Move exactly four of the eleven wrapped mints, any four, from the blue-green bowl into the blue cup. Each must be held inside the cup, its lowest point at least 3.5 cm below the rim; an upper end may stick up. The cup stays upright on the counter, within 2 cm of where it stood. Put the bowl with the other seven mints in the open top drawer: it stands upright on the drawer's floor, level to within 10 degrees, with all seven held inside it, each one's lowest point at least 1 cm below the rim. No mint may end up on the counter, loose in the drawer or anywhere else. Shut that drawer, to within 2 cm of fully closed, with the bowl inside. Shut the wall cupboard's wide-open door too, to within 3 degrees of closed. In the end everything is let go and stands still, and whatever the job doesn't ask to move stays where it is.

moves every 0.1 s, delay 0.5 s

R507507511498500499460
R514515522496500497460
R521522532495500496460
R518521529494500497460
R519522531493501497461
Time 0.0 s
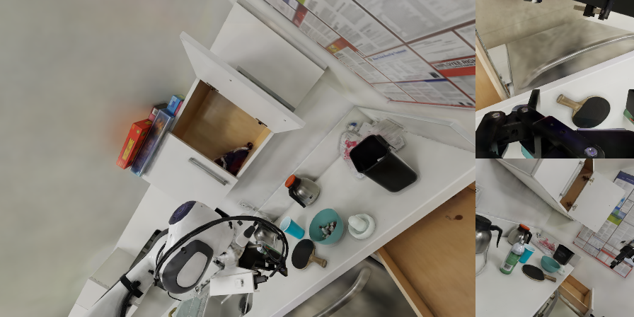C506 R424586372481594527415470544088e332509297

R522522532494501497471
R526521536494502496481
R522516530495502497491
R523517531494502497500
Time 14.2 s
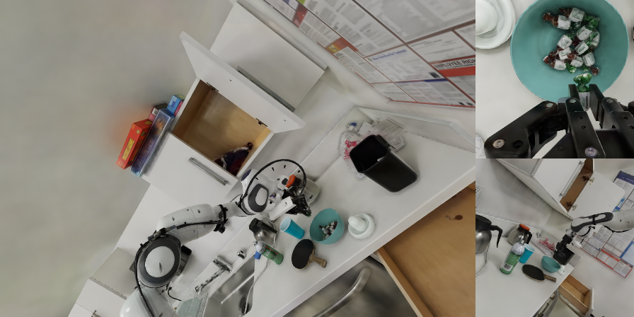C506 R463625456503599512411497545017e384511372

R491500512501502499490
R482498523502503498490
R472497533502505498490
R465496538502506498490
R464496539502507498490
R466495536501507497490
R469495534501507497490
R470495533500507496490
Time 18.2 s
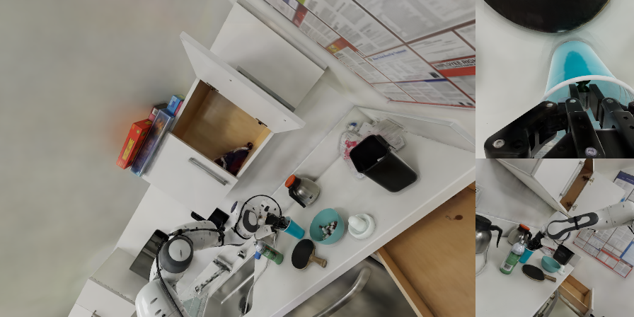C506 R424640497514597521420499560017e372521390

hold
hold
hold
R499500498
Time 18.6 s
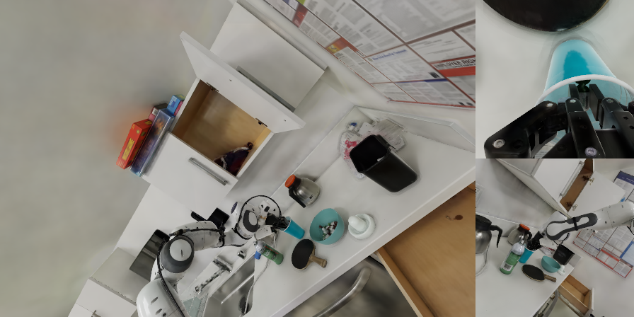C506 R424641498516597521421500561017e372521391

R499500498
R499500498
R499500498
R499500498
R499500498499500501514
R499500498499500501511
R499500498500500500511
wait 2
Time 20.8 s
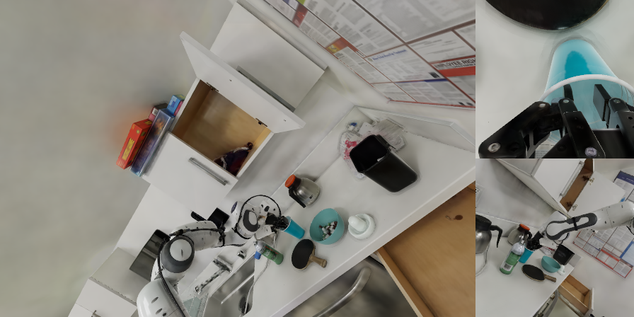C506 R425640499516596521421500561028e372521391

R523502460495514507500
R523507460496515507500
R523507460497515508500
R514503472498511507500
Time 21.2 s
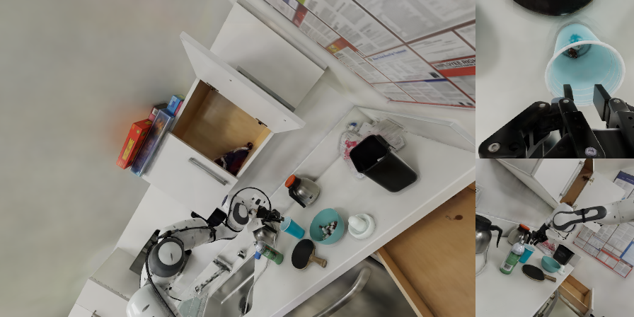C506 R427624496516597520422500563028e371515385

R513503472498511507500
R513504471498513507500
R517506466498514508500
R512505475499511507500
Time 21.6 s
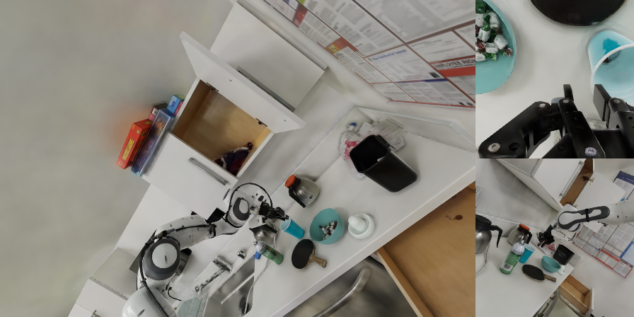C506 R436624485515598513432501573028e372513381

R513509475499511507500
R513513474498513507500
R515516473498514508500
R512514479498511507500
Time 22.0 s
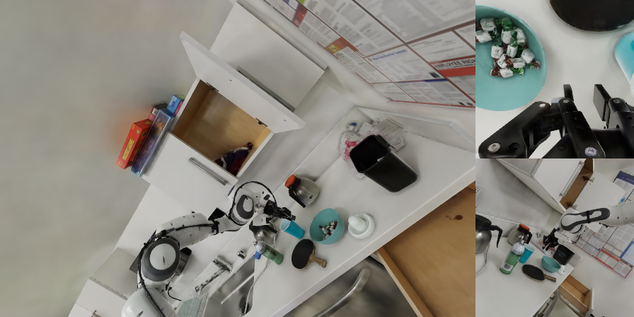C506 R443626475512599508441501581028e374512380

R512516484499510506500
R510517489499509505500
R508518492499508505500
R507517494499507505500
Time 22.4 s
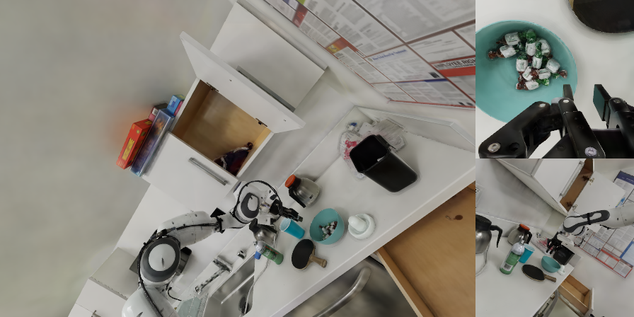C506 R449629466509600505451500587028e376512379

R506514496500507504500
R506511498500506504500
R506509499500505504500
R505509500500505504500
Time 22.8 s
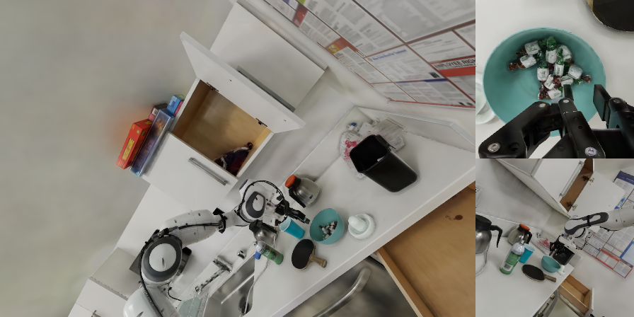C506 R453633459505600502459501591028e378513378

R506509500500505504500
R506509500500504503500
R505507503500503503500
R504505505501503503500
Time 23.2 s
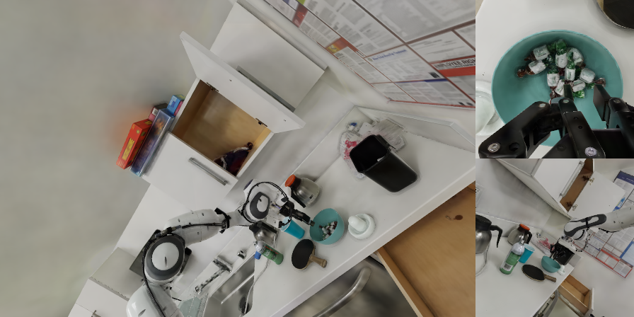C506 R455636456504600500464501593028e380514379

R503503507501502503500
R502502507501502503500
R502502507
R502502507
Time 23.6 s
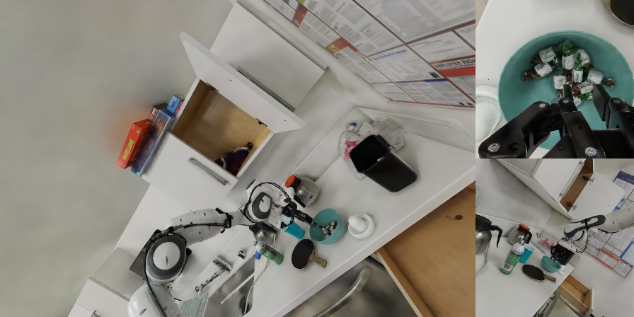C506 R456638454502600499467502594028e381515380

R503502507
R503502505
R501502504
R500501502
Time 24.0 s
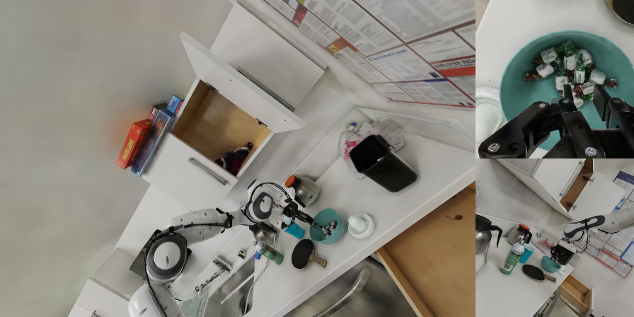C506 R456639454502600499468501595028e381515380

hold
hold
hold
hold
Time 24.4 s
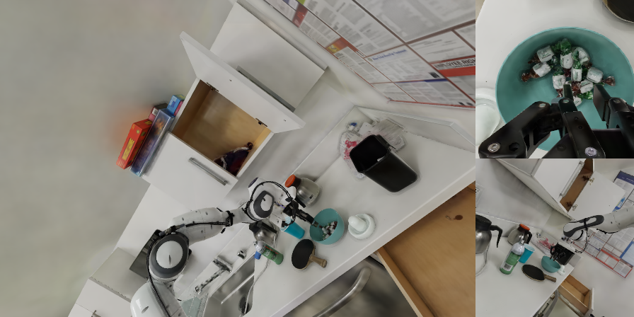C506 R457639455500600499470501595028e382516381

R499499499
R499499499
R499499499
R499499499
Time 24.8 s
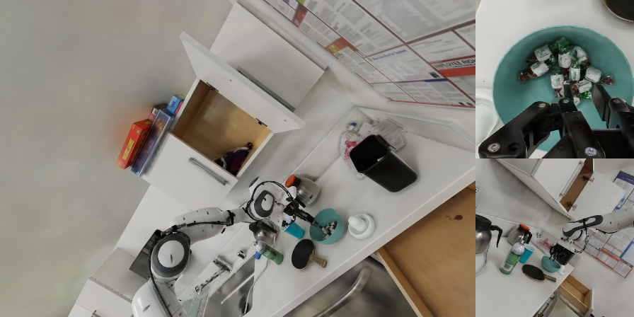C506 R457639456500600499470500595028e382517382

R498499499
R499509499
R499518499
R499524499
R501522499
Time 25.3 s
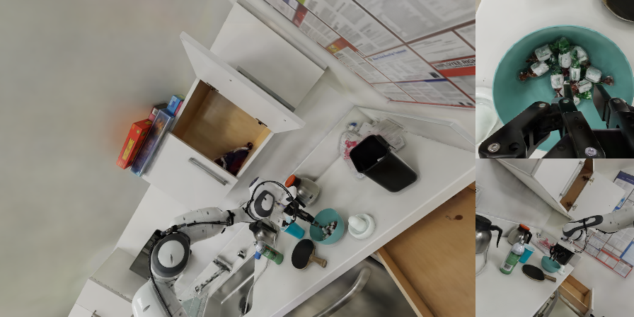C506 R457639456500600499469500595028e382517382

R503522501
R505520502501500497500
R505518503502500497500
R505517503502500497500
R505516502502500497500
R505515502
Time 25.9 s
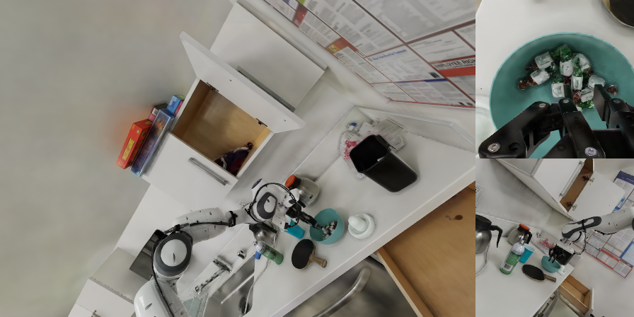C506 R455644455497600498469501595028e383518383

R505515502
R504513502
R504511502
R504508502
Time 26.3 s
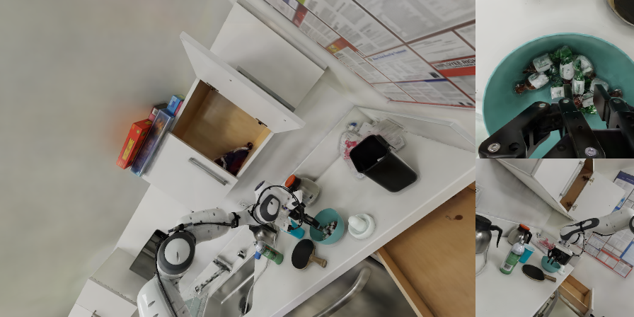C506 R456648455498600499469501595028e384520384

R505506501
R505505501
R505505501
R503505501
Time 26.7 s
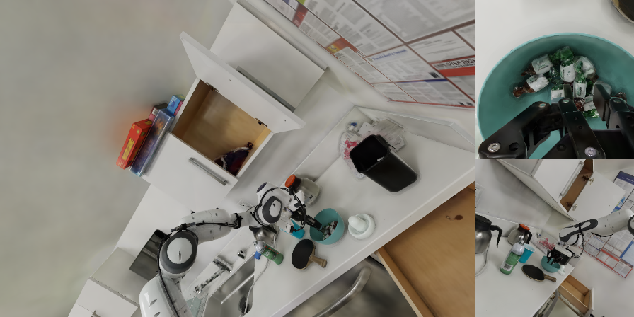C506 R456650455498600499469500595028e385521385

R501504501
R500502501
hold
hold
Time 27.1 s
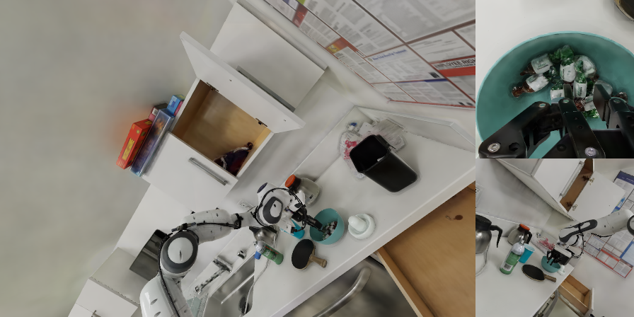C506 R456651455499600499469500595028e385521386

hold
R500503500
R500507500
R500509500
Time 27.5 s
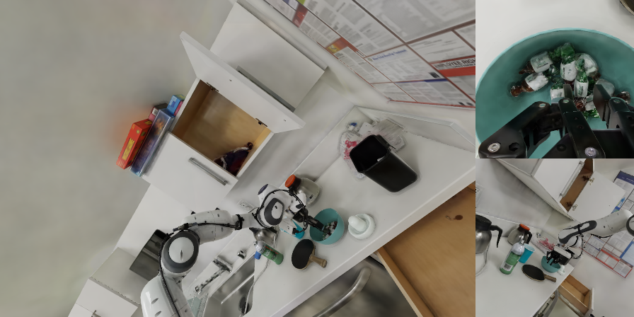C506 R457652455500600500469500595028e385522386

R500511500
R500512500
R500512500
R501510500
R501506500
R501503500
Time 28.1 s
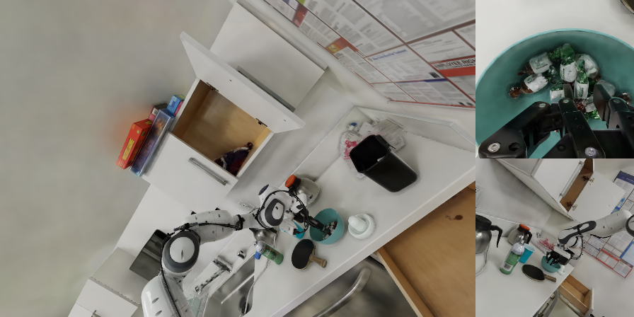C506 R457654455500600500469500595028e385523386

R501502501
R501502501
R501502501
hold
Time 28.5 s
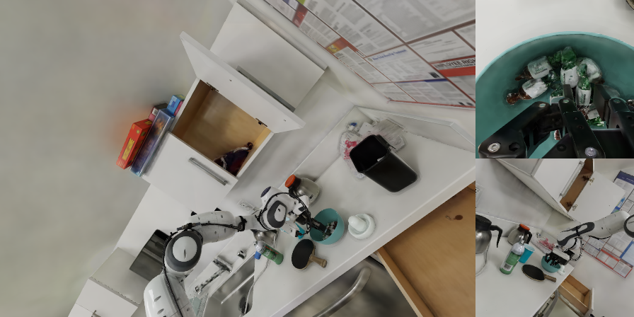C506 R456657455500600500469500595028e386524388

hold
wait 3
R500501501499500500473
R500501501499500500473
R500500500499500500476
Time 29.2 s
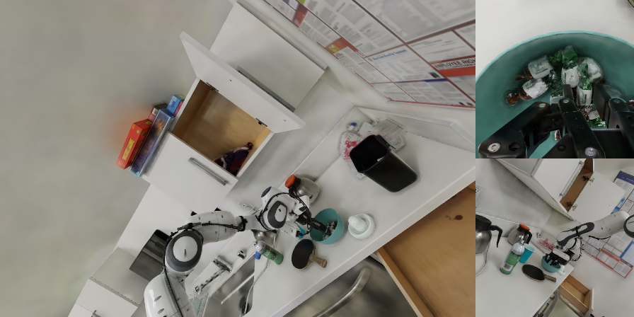C506 R457657455500600500469500595028e386524388

R499501499499500501486
R499500498499500501487
R499500498499500501487
R499500497
R499500497
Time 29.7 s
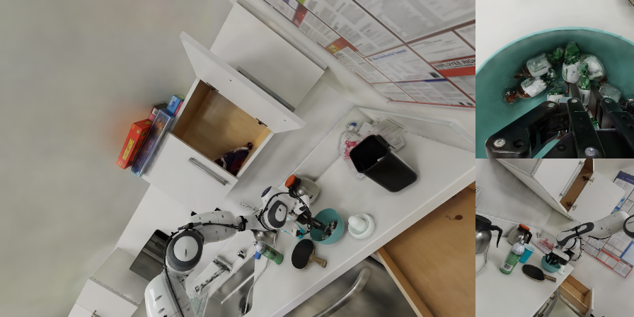C506 R457657456501600501469500595014e386524388

R499500497
R499500497
R499482498
R500463498
R505447498502497499490
R509435498504493497490
R513431495506487496490
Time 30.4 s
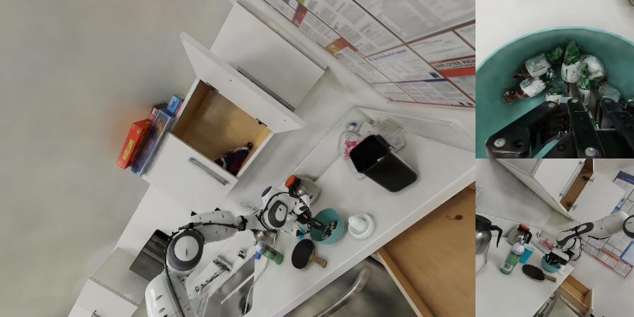C506 R457657456500600500469500595014e386525388

R515433493507484496490
R516437490508482495490
R516440489508481495490
R508456490506486496490
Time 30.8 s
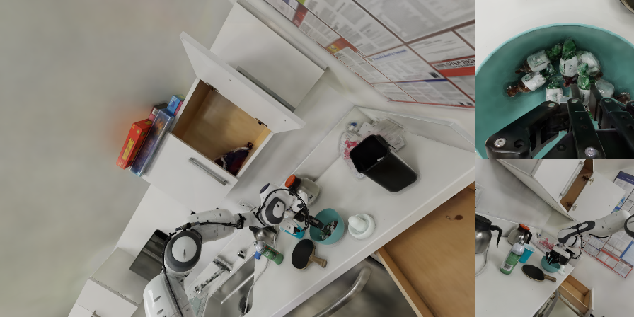C506 R458652456499600500468499595014e386523386

R499472493504491498490
R493485495502495499490
R491492497501497499490
R492493498
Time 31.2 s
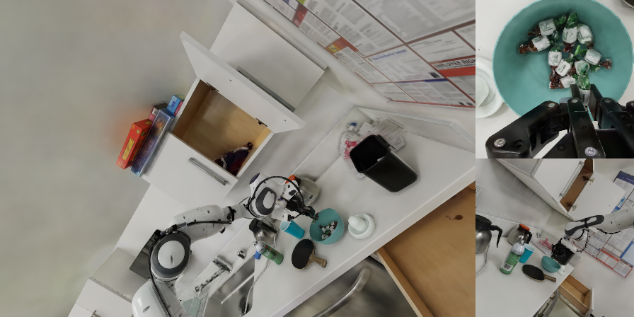C506 R464634457502600508454494589014e384516379

R495492497
R497491497
R499492497
R500495498
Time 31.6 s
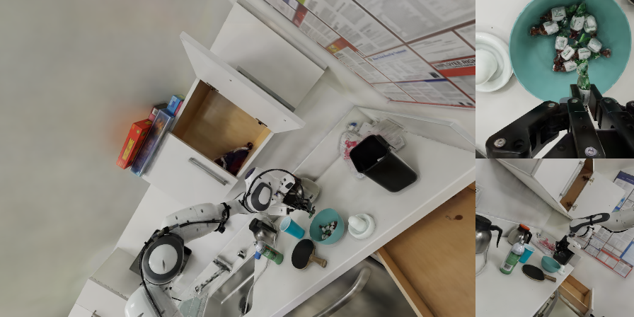C506 R467627455502599511446492584014e384513375

R501498499
R502501500
R502503501
R502503502
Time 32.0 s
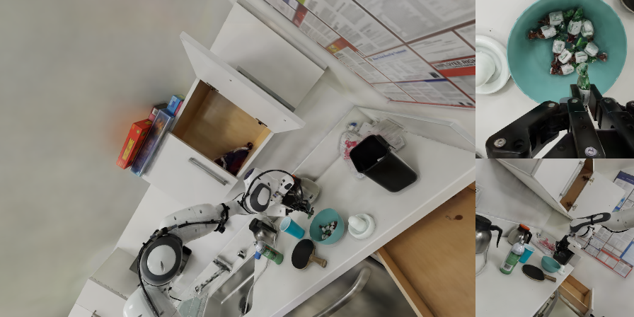C506 R465626455502599512445491583014e383512374

R502502502
R502501502
R503501501
R502501501
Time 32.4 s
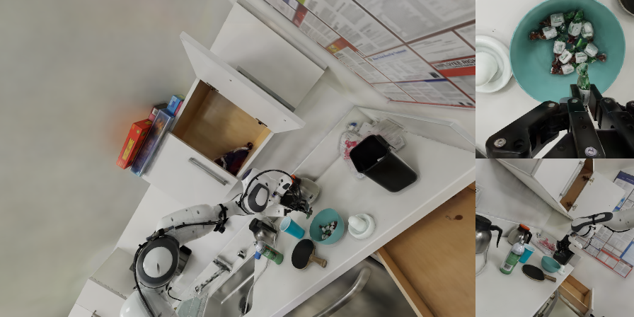C506 R464625454503599512445491583014e382511372

R502501501
R502501502
R502501502
R492500513501494499490
R482498525502488498490
R478498530502485497490
R474496533502483497490
R472495534502481496490
R475495531501482496490
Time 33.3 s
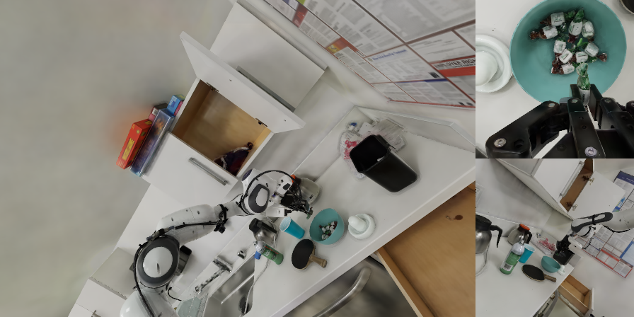C506 R464625454503599512445491583014e382511373

R474495532501481496490
R473495533502480496490
R475495531502481496490
R474496532502480496490
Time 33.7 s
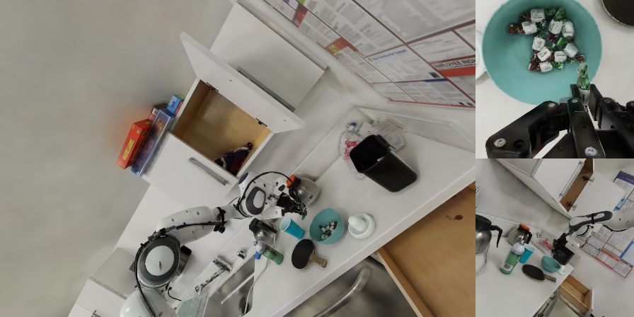C506 R458625463504599515434491575014e381511374

R474496534501480496490
R476497532501481496490
R476497534501481496490
R475498536502480496490
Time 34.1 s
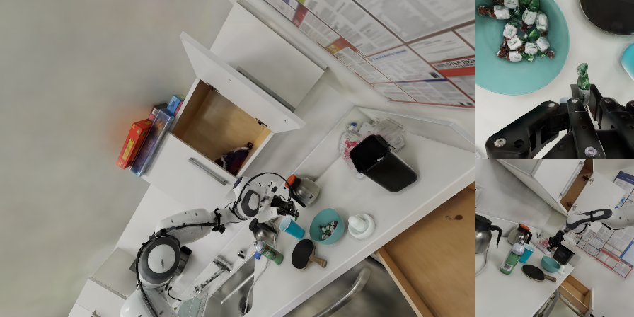C506 R450623471505598517423492563014e379511375

R477498533502481496490
R476500535502480496490
R475501536502479495490
R479502531501481496490
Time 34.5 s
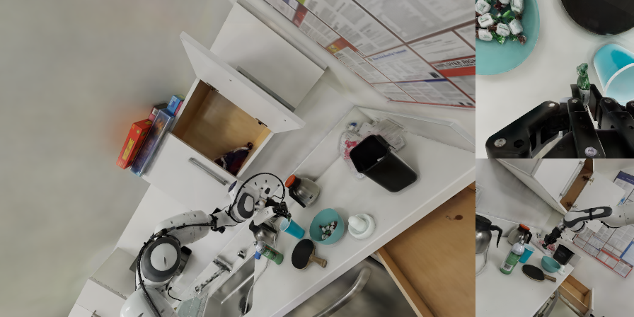C506 R440621482504598520412494546014e377512377

R483514526501485497490
R487526521500489497490
R493536513500493498490
R497538508500495498490
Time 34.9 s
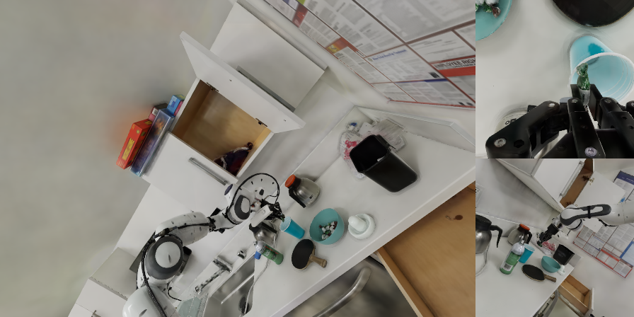C506 R433620490504597523405496531014e376513379

R500535505500496499490
R501523503500497499490
R500518502
R499514502
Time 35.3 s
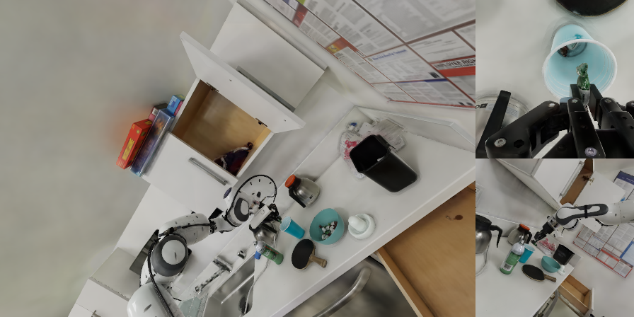C506 R426622498503597525401499517014e376515382

R499513501
R499513501
R499513500
R498512500
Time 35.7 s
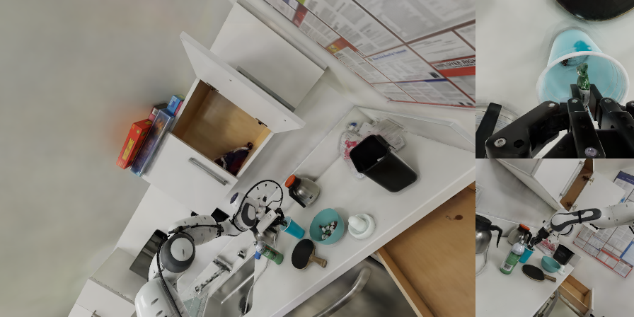C506 R425634499504597525401500514014e378519387

R498512500
R498511500
R498509500
R498506500
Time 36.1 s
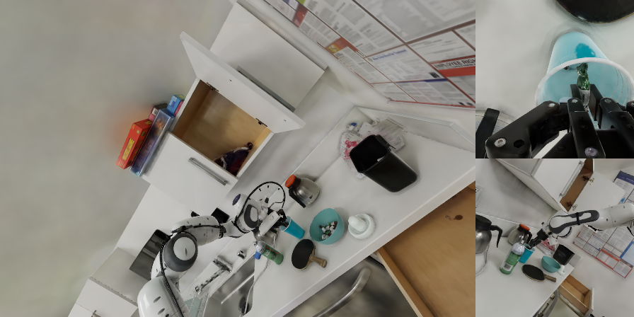C506 R425637499504597525401500514014e378521388

R498503500
R498502500
R499501500
R499501499
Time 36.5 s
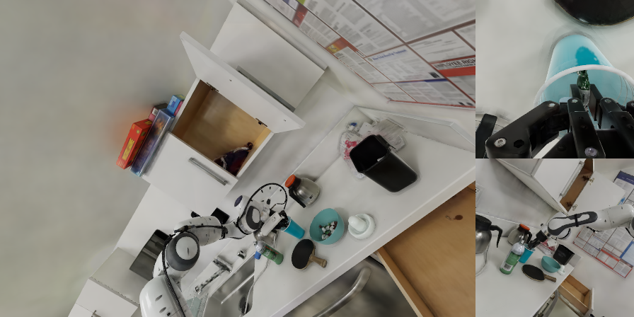C506 R425640499504597525401501514014e379522389

R499501499
R499501499
hold
hold
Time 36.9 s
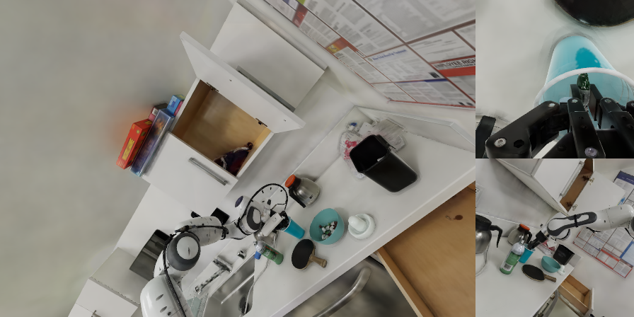C506 R425641499504597525401501513014e379522389

hold
hold
hold
R500500500500500500514
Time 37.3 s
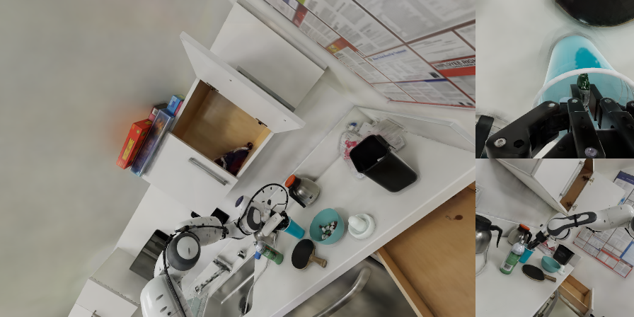C506 R425641500503597526401500512014e379522389

R500500500500500500512
R500500500500500500512
hold
hold
hold
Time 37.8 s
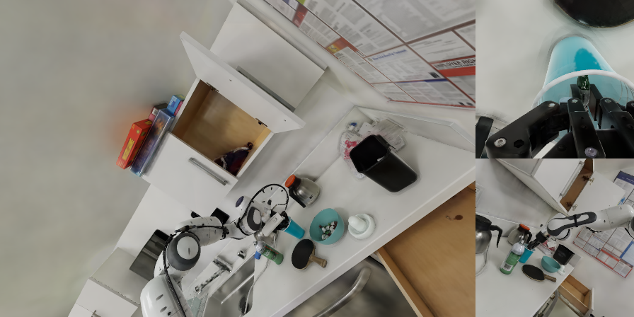C506 R425641499503597526401500512014e379522390

hold
hold
hold
hold
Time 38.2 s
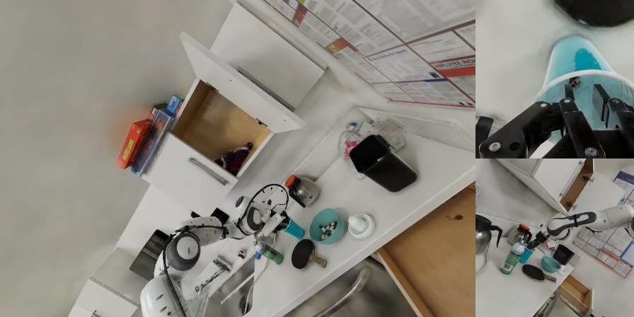C506 R425641499503597526401500512026e379522390

hold
R500481500
R500462500
R502446497
R502435492
R508449476495494502500
R514466463492488502500
R515484462491487502500
R519496458491486502500
R519501456491485502500
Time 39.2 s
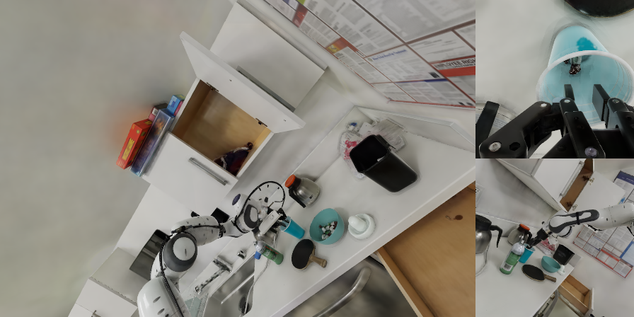C506 R425636501504596527401501512026e378521388

R518502456491484502500
R519500454491484502500
R519498452491483502500
R518497453491484502500
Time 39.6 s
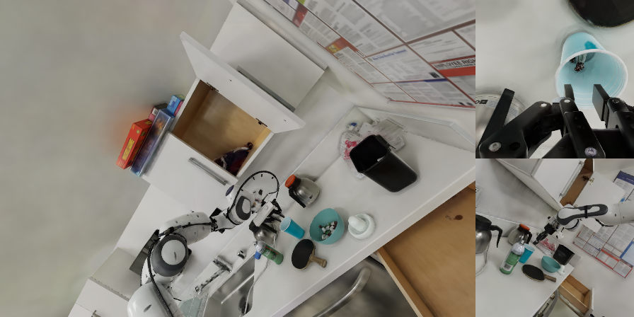C506 R430623494501597523400501503026e377515381

R519497452491483502500
R520498451490483501500
R520498453490483501500
R521501452490483501500
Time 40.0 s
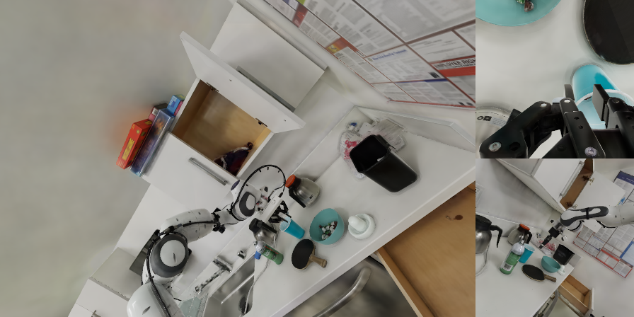C506 R438625483498599516401500487026e381514379

R522504452490483501500
R521505455490484500500
R521510456490484500500
R521514458490483500500
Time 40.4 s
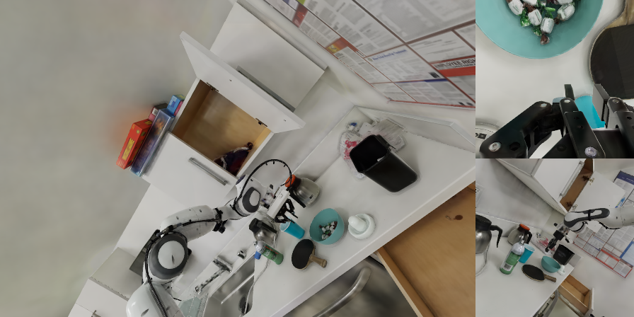C506 R444627471494599509404497471026e383514377

R520517461490484501500
R515513471492489501500
R514512475493491501500
R513510478493491500500
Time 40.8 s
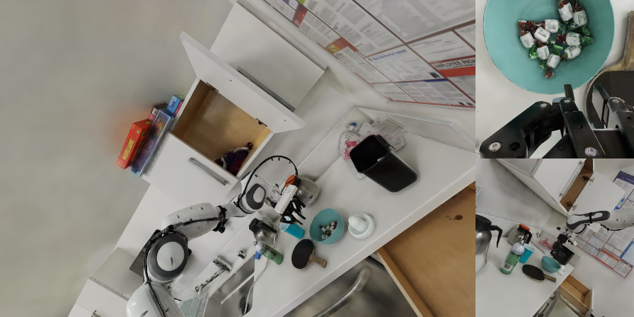C506 R451629459493600501411494456026e386514375

R513508479493492500500
R512507480494493500500
R511505482494494500500
R510504484495495500500
